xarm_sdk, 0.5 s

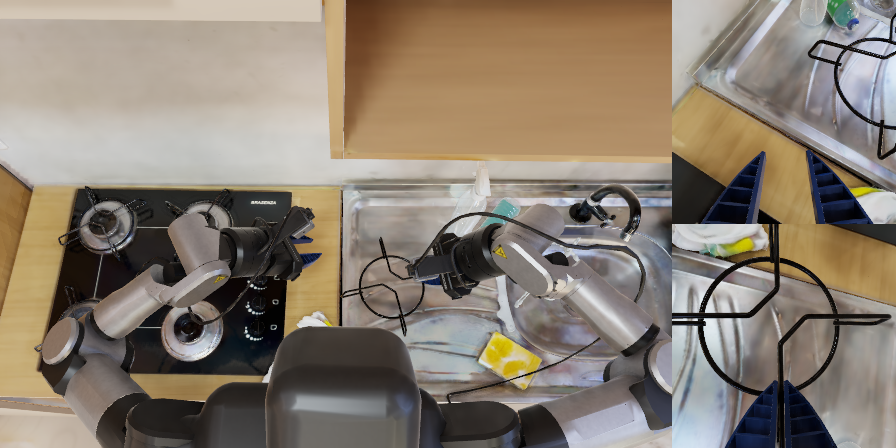R 335 -192 148, 5 47 -88, 96 21 16, 5. L 383 38 168, 29 -62 -73, -86 -51 10, 33. Camera 23 -27 1203, 37 1 -93, 1 -100 -1
right.set_servo_cartesian([334.6, -192.0, 148.4, 169.5, -26.3, 107.0])
right.set_gripper_position(39)
left.set_servo_cartesian([382.8, 37.6, 167.6, 172.4, -43.0, -54.1])
left.set_gripper_position(274)

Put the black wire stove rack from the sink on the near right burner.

right.set_servo_cartesian([334.5, -192.0, 148.4, 169.5, -26.3, 107.0])
right.set_gripper_position(0)
left.set_servo_cartesian([294.2, -33.2, 186.4, 179.7, -45.5, -77.1])
left.set_gripper_position(282)
